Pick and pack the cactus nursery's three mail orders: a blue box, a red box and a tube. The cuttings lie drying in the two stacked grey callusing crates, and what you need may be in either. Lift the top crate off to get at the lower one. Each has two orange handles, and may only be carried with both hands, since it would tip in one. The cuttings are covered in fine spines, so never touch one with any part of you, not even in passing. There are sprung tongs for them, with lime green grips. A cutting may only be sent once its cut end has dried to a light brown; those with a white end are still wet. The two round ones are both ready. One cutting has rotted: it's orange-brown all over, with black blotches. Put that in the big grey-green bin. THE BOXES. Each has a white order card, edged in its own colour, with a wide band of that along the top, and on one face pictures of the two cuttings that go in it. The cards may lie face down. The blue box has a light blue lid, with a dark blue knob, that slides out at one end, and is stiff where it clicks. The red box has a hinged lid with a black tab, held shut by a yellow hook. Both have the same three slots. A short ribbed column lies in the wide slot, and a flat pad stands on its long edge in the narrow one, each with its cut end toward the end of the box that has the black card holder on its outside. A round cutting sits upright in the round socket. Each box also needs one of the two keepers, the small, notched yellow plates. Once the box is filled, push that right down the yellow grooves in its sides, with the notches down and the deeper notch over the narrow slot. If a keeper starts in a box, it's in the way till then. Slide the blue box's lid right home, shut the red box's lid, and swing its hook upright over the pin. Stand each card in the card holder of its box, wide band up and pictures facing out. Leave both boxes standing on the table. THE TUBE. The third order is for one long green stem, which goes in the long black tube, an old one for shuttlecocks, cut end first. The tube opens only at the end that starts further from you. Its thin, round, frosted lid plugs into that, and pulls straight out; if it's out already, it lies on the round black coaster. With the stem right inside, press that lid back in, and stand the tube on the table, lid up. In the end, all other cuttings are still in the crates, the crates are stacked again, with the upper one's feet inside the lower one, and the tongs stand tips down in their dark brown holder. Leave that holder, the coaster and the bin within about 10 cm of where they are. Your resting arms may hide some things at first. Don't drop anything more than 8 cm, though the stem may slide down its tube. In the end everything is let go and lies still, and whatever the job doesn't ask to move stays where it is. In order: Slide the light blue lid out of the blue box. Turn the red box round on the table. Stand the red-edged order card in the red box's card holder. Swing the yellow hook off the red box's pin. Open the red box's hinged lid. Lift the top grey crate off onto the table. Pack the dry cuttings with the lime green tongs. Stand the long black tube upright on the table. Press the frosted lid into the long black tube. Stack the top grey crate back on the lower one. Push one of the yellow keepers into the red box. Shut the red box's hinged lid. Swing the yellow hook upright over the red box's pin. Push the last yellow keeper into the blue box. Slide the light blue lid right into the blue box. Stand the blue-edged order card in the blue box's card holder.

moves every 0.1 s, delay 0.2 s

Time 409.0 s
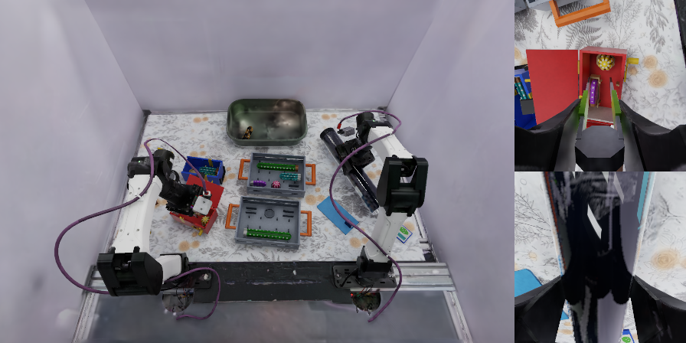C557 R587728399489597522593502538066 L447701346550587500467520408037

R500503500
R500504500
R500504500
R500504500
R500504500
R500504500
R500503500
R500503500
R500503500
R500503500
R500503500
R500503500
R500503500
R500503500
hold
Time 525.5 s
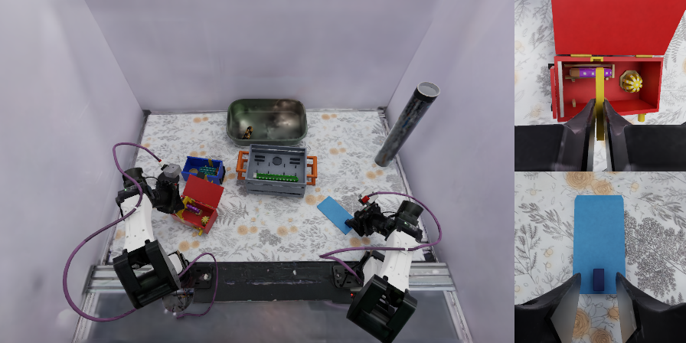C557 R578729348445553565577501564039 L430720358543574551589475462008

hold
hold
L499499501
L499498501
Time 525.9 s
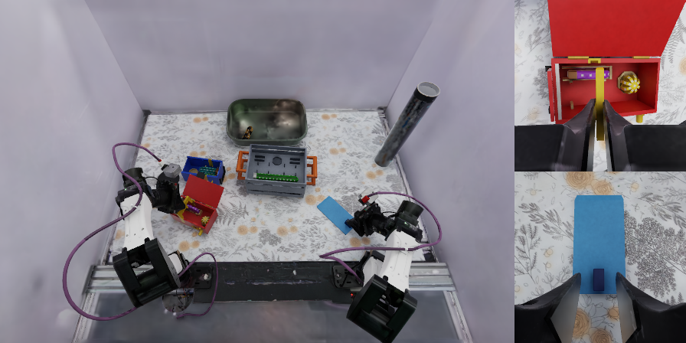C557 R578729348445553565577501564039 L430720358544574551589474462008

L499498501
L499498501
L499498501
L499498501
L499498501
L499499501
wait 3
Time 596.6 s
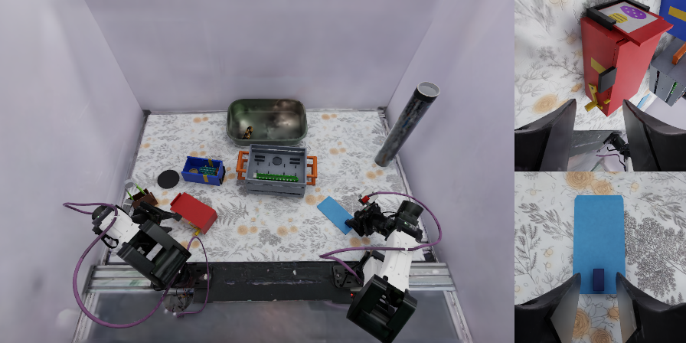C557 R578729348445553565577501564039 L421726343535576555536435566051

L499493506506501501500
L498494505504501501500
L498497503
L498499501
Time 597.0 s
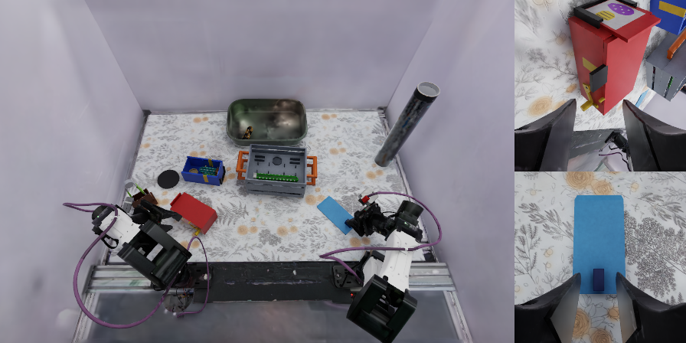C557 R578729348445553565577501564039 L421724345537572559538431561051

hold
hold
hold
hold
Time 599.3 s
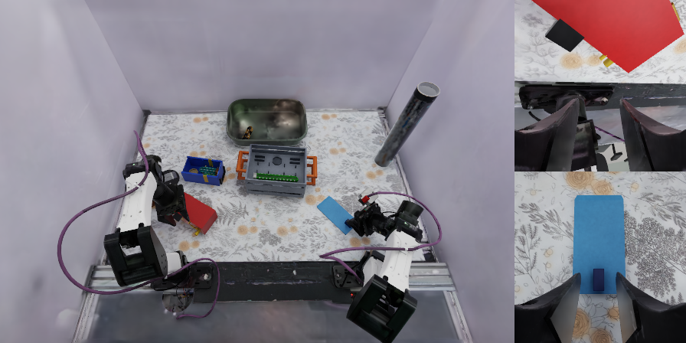C557 R578729348445553565577501564039 L433716340516599499596485522045

L496499491502515525493
L496499491504515525500
L495500491506514525500
L495502490507514525500
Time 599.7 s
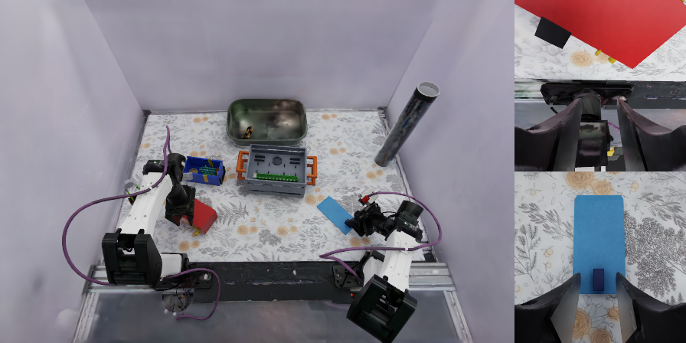C557 R578729348445553565577501564039 L436715339498600500600502501037

L494504490508513524495
L493504491510513524495
L493503494513513523495
L493503495515514522500
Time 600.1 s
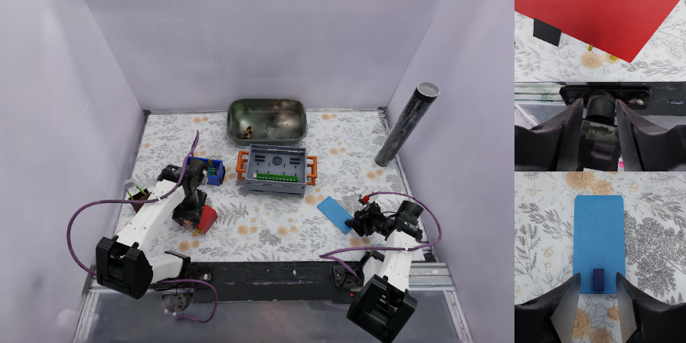C557 R578729348445553565577501564039 L440715337483598510596519481032

L493504497517513520500
L493506499519513518500
L493511501521513517500
L495514503522514515500
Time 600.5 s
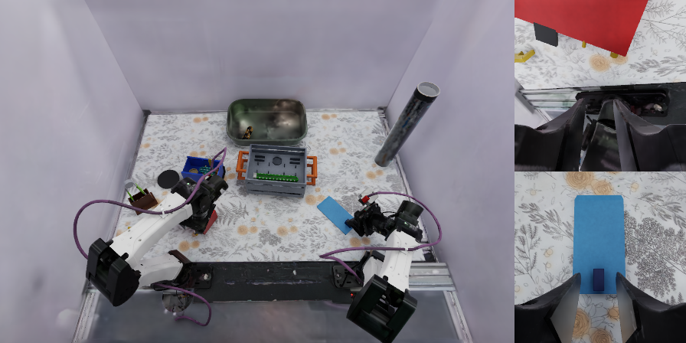C557 R578729348445553565577501564039 L442715334473593525587535465031

L496518505523513513500
L498518508523511510500
L498517510522508507500
L497510511518503504500
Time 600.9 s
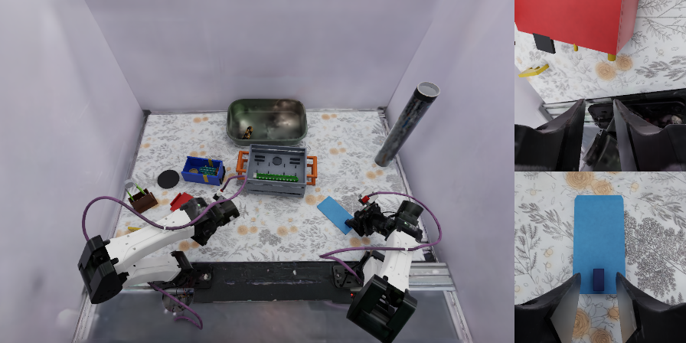C557 R578729348445553565577501564039 L443721331471585543574549454031

L497508511517502502500
L497506511516502502500
L497508509515503503500
L497508508515504503500
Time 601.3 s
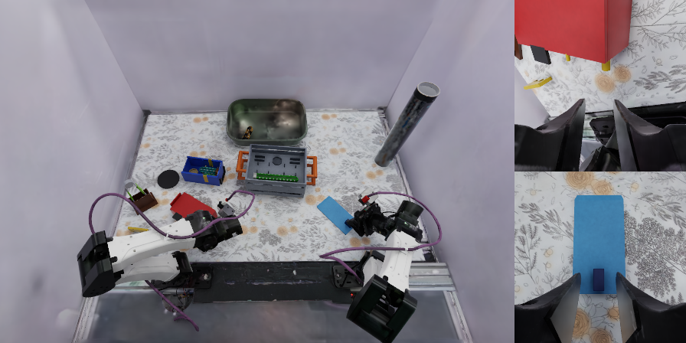C557 R578729348445553565577501564039 L444724331473581552571554454031

L497508509515503502500
L497508509515504502500
L496505509514502501500
L496502509512501501500
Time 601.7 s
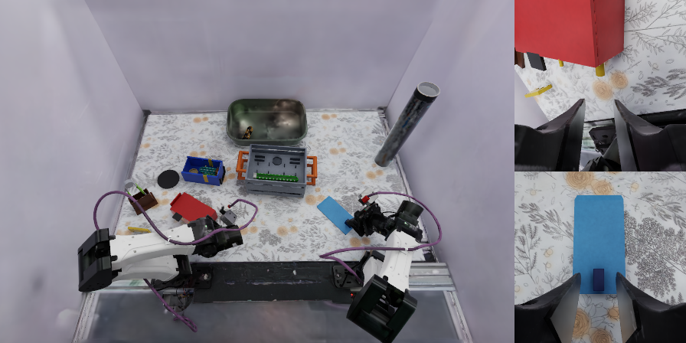C557 R578729348445553565577501564039 L445727330475577558567557452031

L495500510511499501500
L495499510510498502500
L494499509509498502500
L493499508509499502500
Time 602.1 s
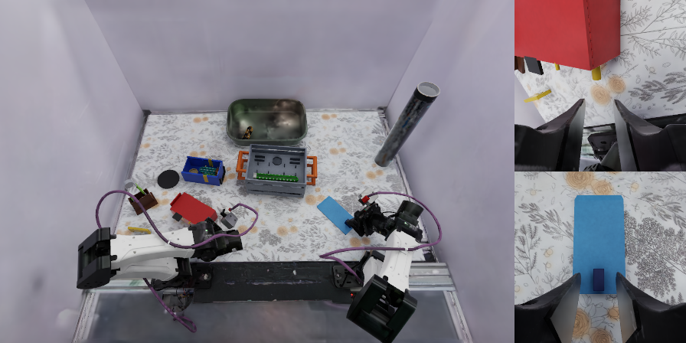C557 R578729348445553565577501564039 L446728331477576561567558453031

L494499508508499503500
L496498507506500502500
L498497506505500501500
L499498503
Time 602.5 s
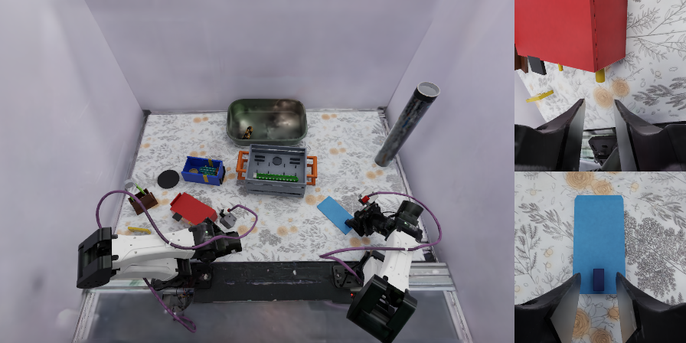C557 R578729348445553565577501564039 L444728332476572565566561457031

L499499501
hold
hold
hold
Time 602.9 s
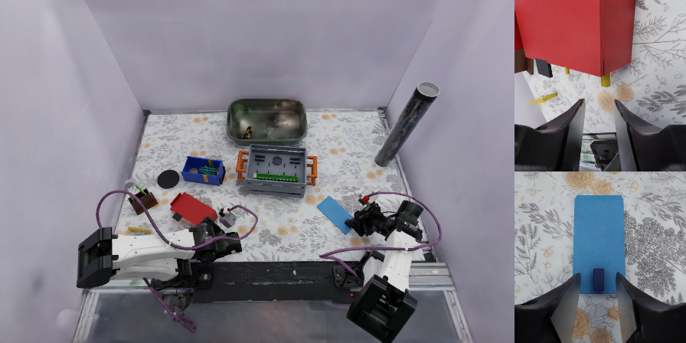C557 R578729348445553565577501564039 L444728333475570567566563459031

hold
L499507502
L497513505
L495518508
L495519510
L499515512
L502512512
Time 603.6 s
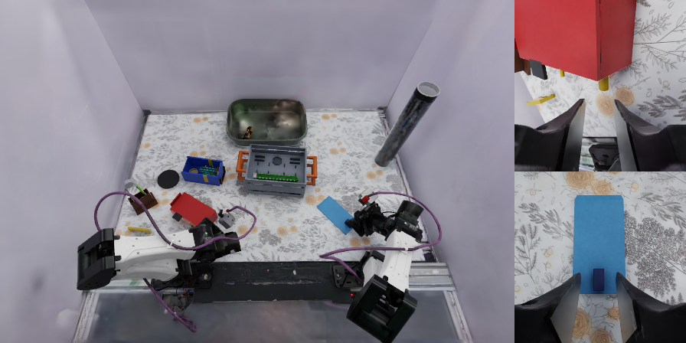C557 R578729348445553565577501564039 L442732334473570566566563459031

L502507512
L501504511
L499498509
L498494508
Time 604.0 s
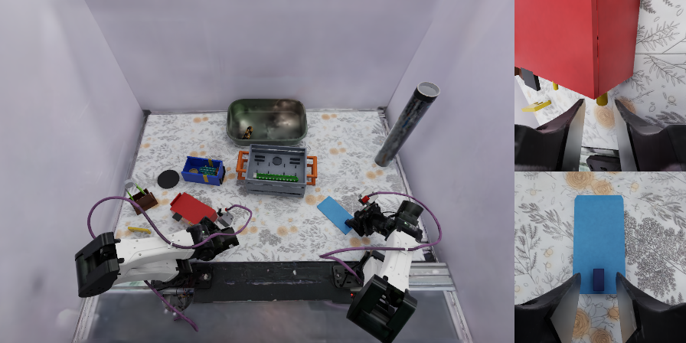C557 R578729348445553565577501564039 L441735337474570567566563460031

L497491506
L497489504
L497488504
L497486504
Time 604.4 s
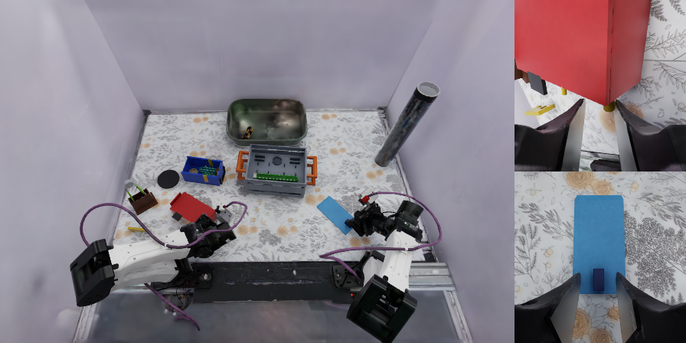C557 R578729348445553565577501564039 L439734339475569567567563460031

L495485505
L496483506
L495484507
L495485508
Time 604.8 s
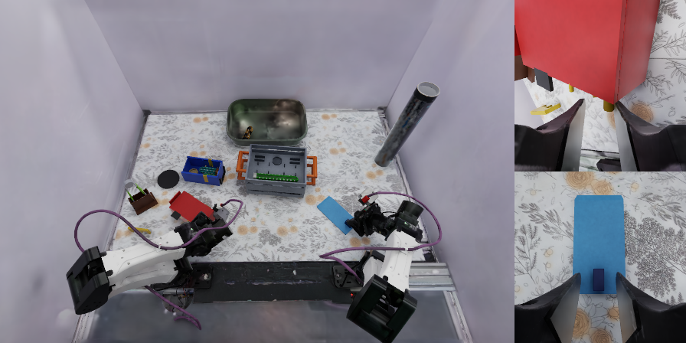C557 R578729348445553565577501564039 L437732340474569567567563460031

L495487507498502500500
L497489508498503499500
L500490508498504499500
L503491507499504498500
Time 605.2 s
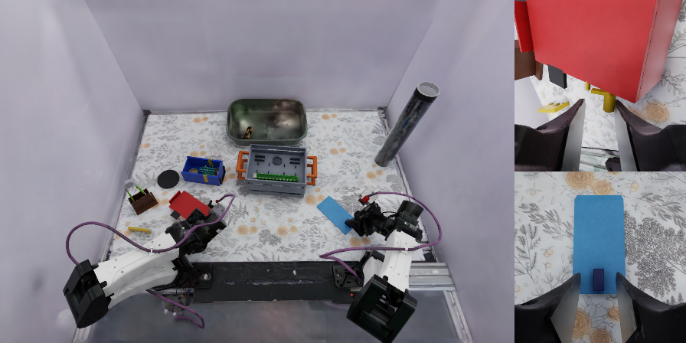C557 R578729348445553565577501564039 L434729341472569567566564461031

L507491507500504497500
L509492506500504497500
L509492506500503496500
L509492506501502495500
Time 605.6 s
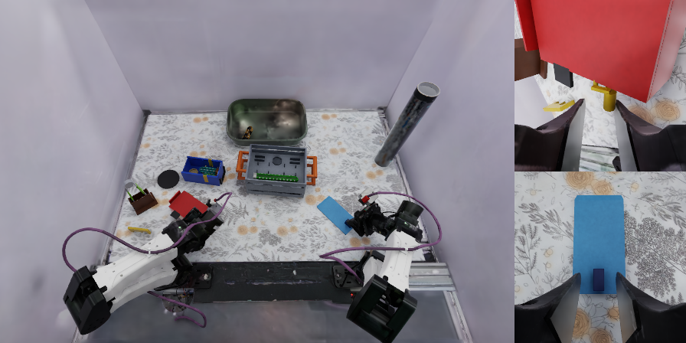C557 R578729348445553565577501564039 L432729341472570566565564459031

L509492506501502495500
L508493506501502496500
L507495504501502497500
L504498503
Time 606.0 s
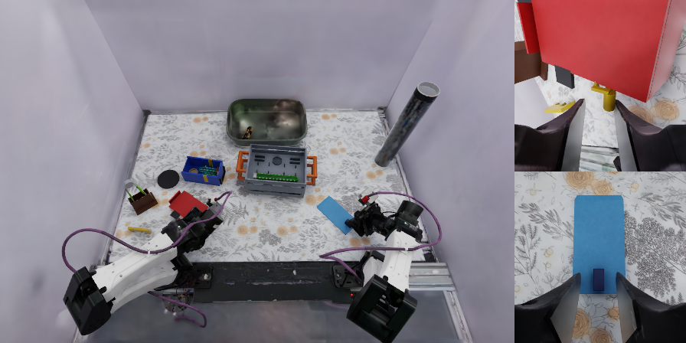C557 R578729348445553565577501564039 L433728342474570566566563458031

L502500501
hold
hold
hold
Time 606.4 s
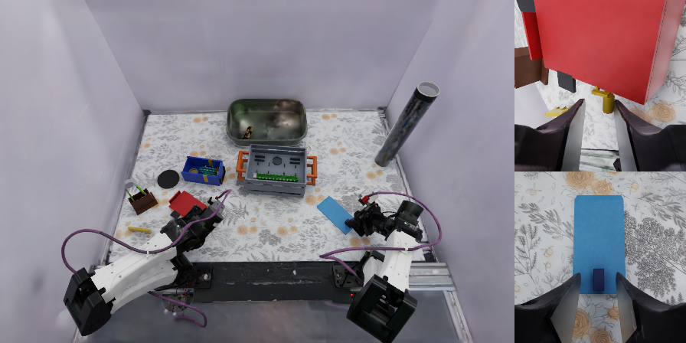C557 R578729348445553565577501564039 L434727343476570567566562458031

hold
L499502498500500500493
L500504498500501500493
L500506497500502500491
L500509496500503501500
L499511495499504501494
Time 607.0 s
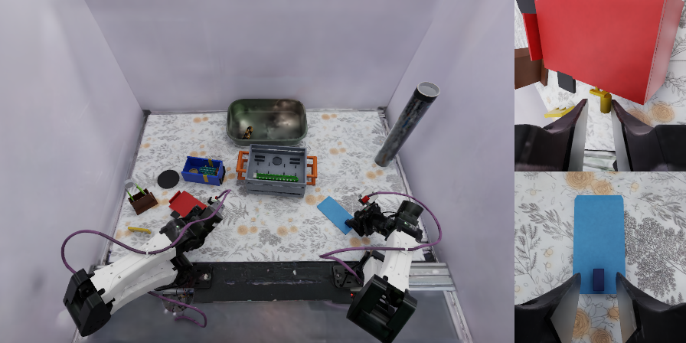C557 R578729348445553565577501564039 L435727343477570568567562458024

L498514494498504502500
L497513494498503503485
L497512495497503503487
L498511495498502503492
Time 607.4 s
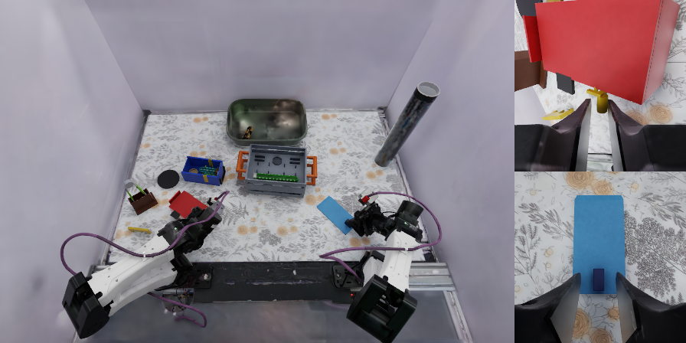C557 R578729348445553565577501564039 L435727343480570569567561458014

L497510495498502503494
L497511495498501502494
L497510496498501502494
L497510496496501500490
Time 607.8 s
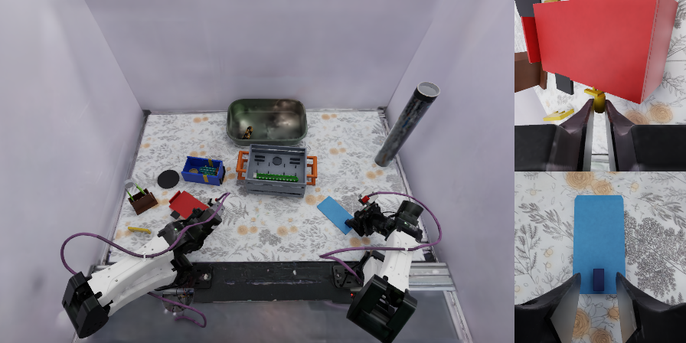C557 R578729348445553565577501564039 L435727343480569569566562457012

L496510496494501497490
L496509496492501495490
L497509497491501493490
L498509496490501493490
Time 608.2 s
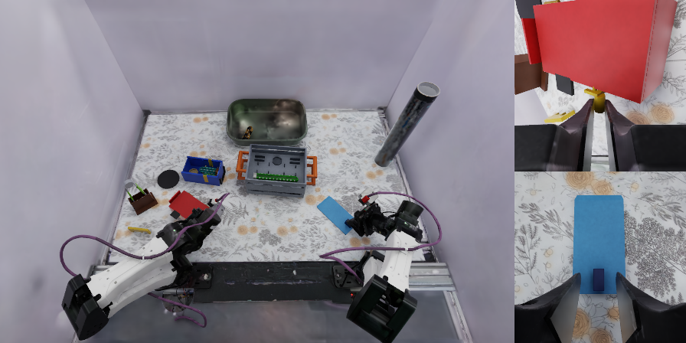C557 R578729348445553565577501564039 L435727343482570569567560456012

L499508495490502492490
L501508494489503491490
L502507494488503491490
L503507493488503490490
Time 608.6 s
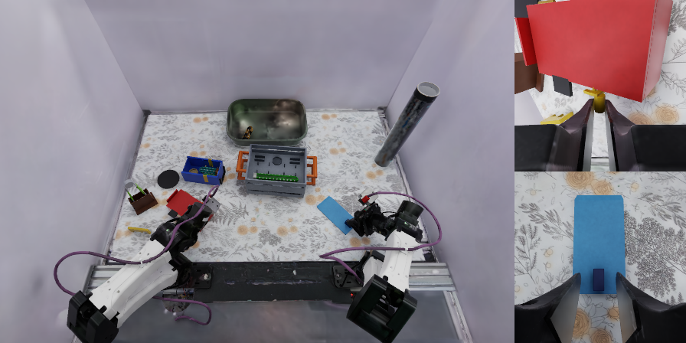C557 R578729348445553565577501564039 L432727344485573567571555456012

L503507493488504490490
L503507493488504490490
L503507493488504490490
L504506494488504490490
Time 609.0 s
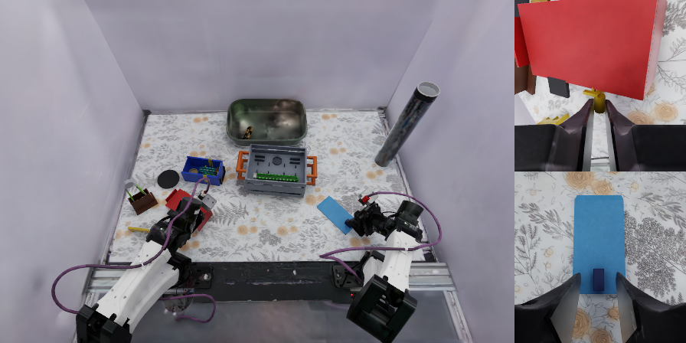C557 R578729348445553565577501564039 L431727345491578562575546453012

L504506494488503490490
L505506493490503492490
L505506492492503495490
L505506491493503496490
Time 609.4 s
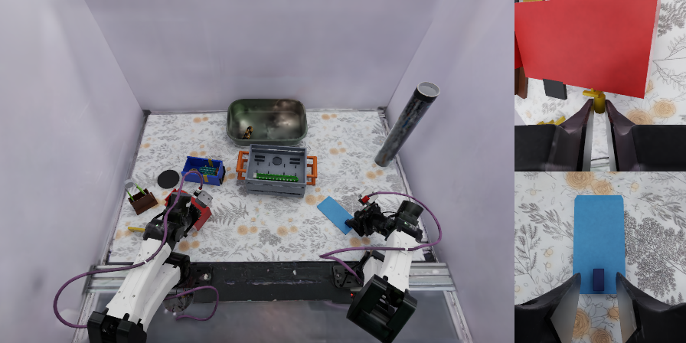C557 R578729348445553565577501564039 L431728345498582558578538450012

L505506491493503497490
L505506491494502497490
L505506491494502497490
L505506491494502497490
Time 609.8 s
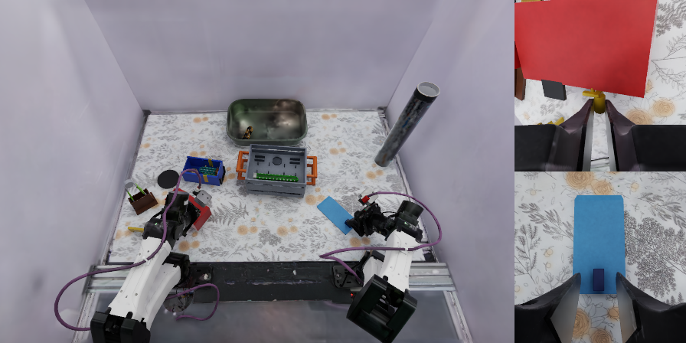C557 R578729348445553565577501564039 L431728345498582558578537449012

L505506491494502497490
L505506492494502497490
L502502496497501499514
L500499500500500500500
L499499500500499500527
L496495506504498502516
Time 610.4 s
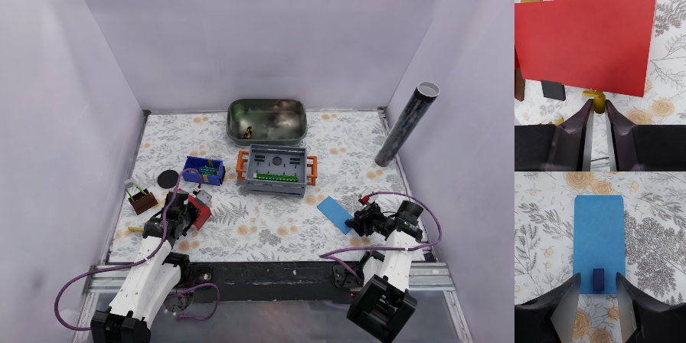C557 R578729348445553565577501564039 L432729344501584554577533446024

L495493508505497503511
L494492510506497503500
L494492510506497503500
L494492511507497503500
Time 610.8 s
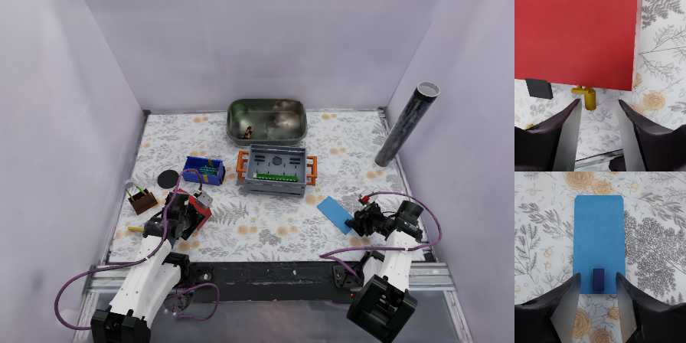C557 R578729348445553565577501564039 L432729343502585552577532445039

L494488510507497503500
L495484508507498502500
L497477504506498502500
L498470501505499501500
L498464497504499501500
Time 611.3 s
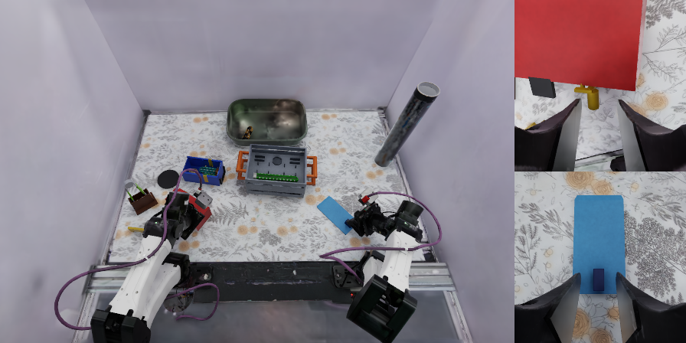C557 R578729348445553565577501564040 L431728343501584554577534446039

L498464492
L498475492
L498486493
L498495494
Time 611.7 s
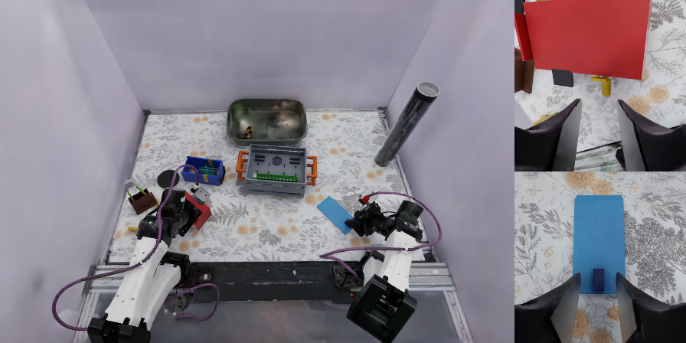C557 R578729348445553565577501564040 L431718343500582557577536448039

L499496496
L499495499
L499494500
L499494501
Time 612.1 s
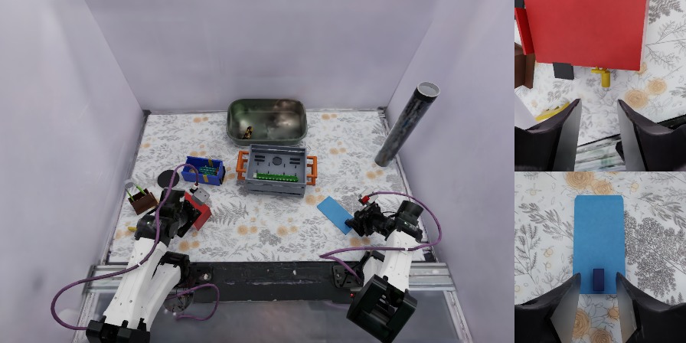C557 R578729348445553565577501564040 L431718342500583555577535447039

L499495501
L500497501
hold
hold
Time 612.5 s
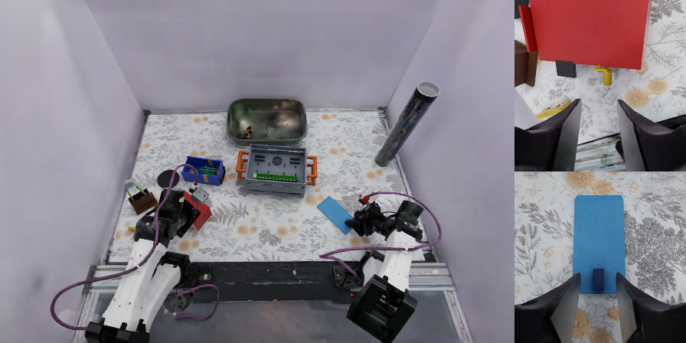C557 R578729348445553565577501564040 L431717342499582557578536449039

hold
hold
L494500501500492499500
L488500501500485497500
L483500501500478496500
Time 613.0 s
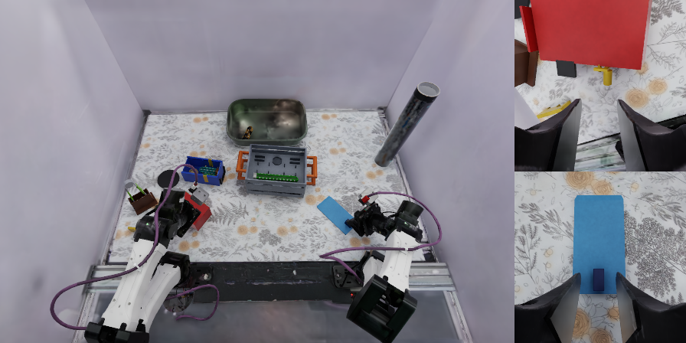C557 R578729348445553565577501564040 L431717342499582557578536449039

L479500501499474495500
L479501501499473495500
L480501501500473494500
L480502501501473495500
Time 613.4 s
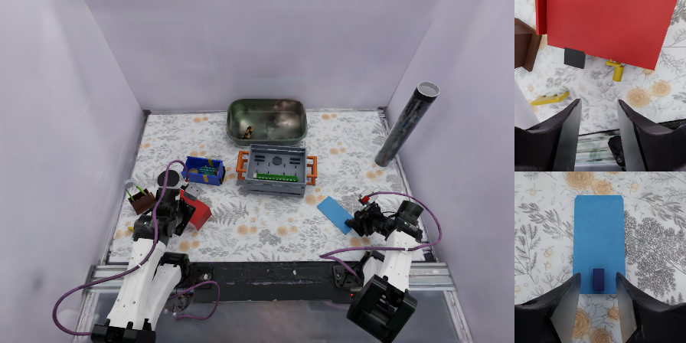C557 R578729348445553565577501564040 L426716341490583555589533468039

L480501502502473495500
L480500504502473495500
L479499505503473495500
L479499506503473495500
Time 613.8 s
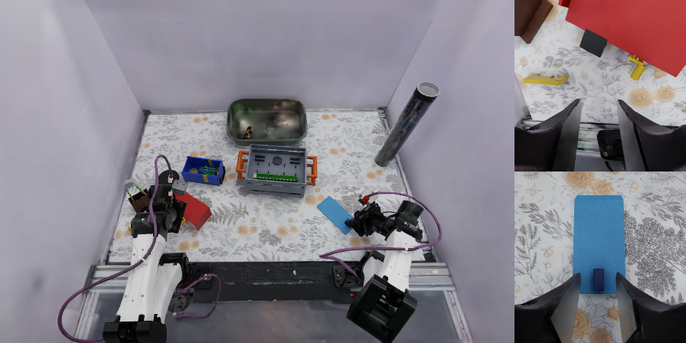C557 R578729348445553565577501564040 L420717340480584550596528492039

L478499505504473496500
L478499505505473496500
L478499505505472497500
L478499505505472497495
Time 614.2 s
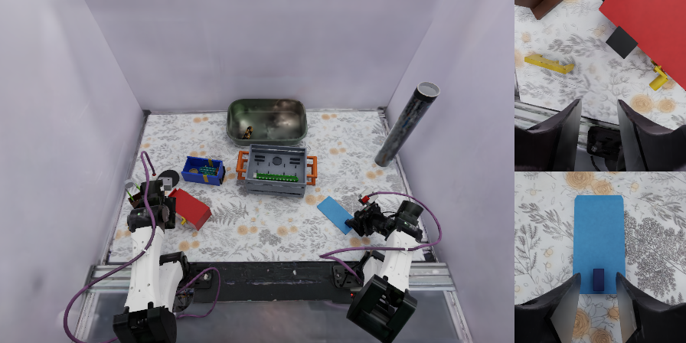C557 R578729348445553565577501564040 L414717340471585545596523517039

L478499505505472497495
L477499505505472497495
L476499504506472498500
L476499504506472498500
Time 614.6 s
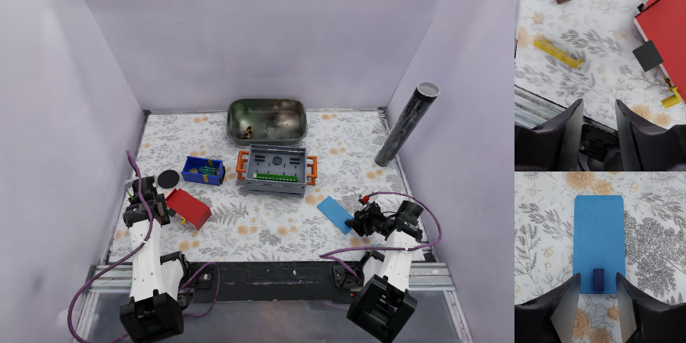C557 R578729348445553565577501564040 L409717340464585538589519542034

L476499504506472499500
L476499504506471499500
L475498504506471500500
L475499503507471500500
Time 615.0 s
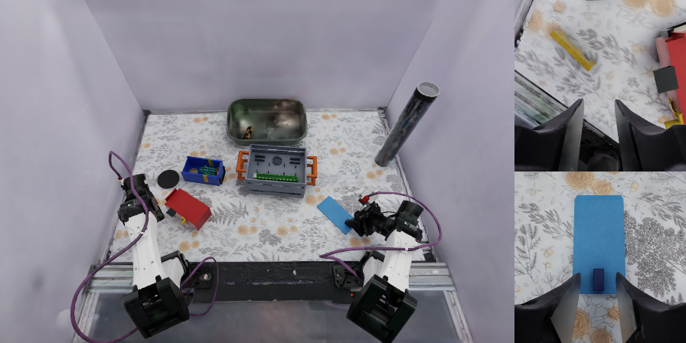C557 R578729348445553565577501564040 L403717340457585531575515564034

L474499502507471500500
L475502501507471501500
L475503501507471501500
L476507501506472502500
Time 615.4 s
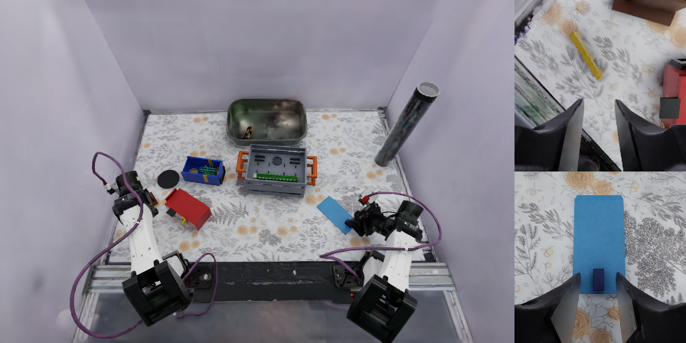C557 R578729348445553565577501564040 L397718340452585521556510582034

L477510501506474502500
L479510501505478502500
L482509501505481502500
L485510499503484502500
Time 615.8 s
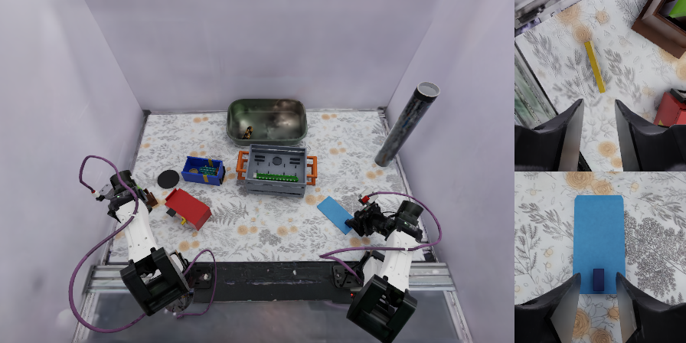C557 R578729348445553565577501564040 L392720341448585514535506594034

L487511498502486502500
L488512496501488502500
L488513495501488502500
L489514494500489501500
